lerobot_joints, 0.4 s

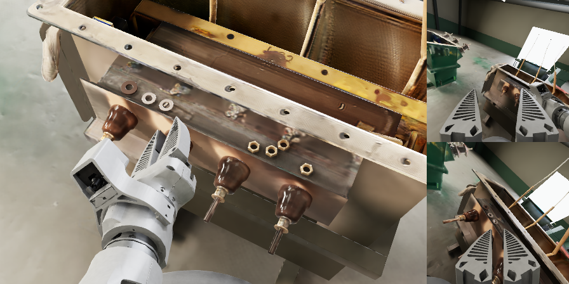R joints -75 15 -43 -103 -52 -61 -2, 567 59 848, 87 0 -49, 33 -74 58, 29. L joints 141 -18 -9 -168 -17 32 -11, 353 263 976, 93 0 -37, 13 -94 32, 119. Camera 246 -39 1433, 47 5 -88, 10 -100 0
{"right_j1.pos": -75.3, "right_j2.pos": 14.6, "right_j3.pos": -43.4, "right_j4.pos": -102.7, "right_j5.pos": -51.7, "right_j6.pos": -60.8, "right_j7.pos": -2.0, "right_grip.pos": 24, "left_j1.pos": 141.1, "left_j2.pos": -18.0, "left_j3.pos": -8.8, "left_j4.pos": -167.8, "left_j5.pos": -16.6, "left_j6.pos": 32.0, "left_j7.pos": -11.1, "left_grip.pos": 99}

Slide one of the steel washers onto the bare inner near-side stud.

{"right_j1.pos": -65.1, "right_j2.pos": 20.4, "right_j3.pos": -34.6, "right_j4.pos": -102.3, "right_j5.pos": -41.7, "right_j6.pos": -70.6, "right_j7.pos": 6.9, "right_grip.pos": 25, "left_j1.pos": 141.1, "left_j2.pos": -18.0, "left_j3.pos": -8.8, "left_j4.pos": -167.8, "left_j5.pos": -16.6, "left_j6.pos": 32.0, "left_j7.pos": -11.1, "left_grip.pos": 99}
